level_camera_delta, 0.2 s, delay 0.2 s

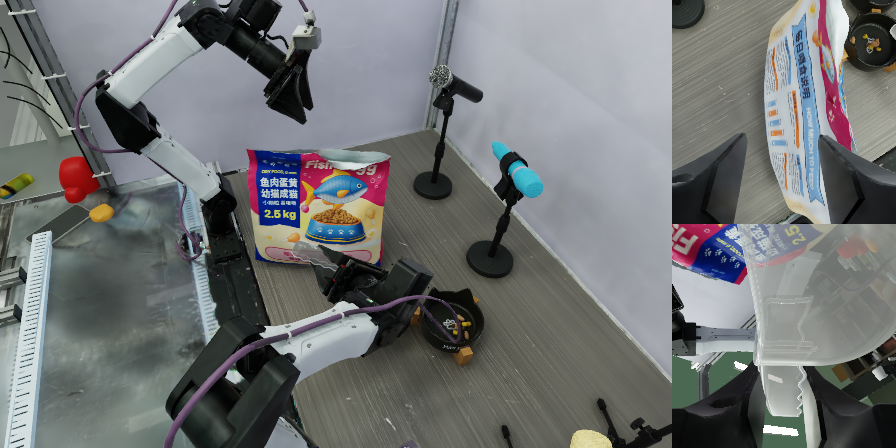R -25 619 518, -46 26 85, -50 71 -49, 26. L -61 484 796, 79 59 -18, -18 -5 -98, 50. Camera 843, 0 72 70, 100 0 0

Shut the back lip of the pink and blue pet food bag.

R550536494480507470474 L494496502504503499501
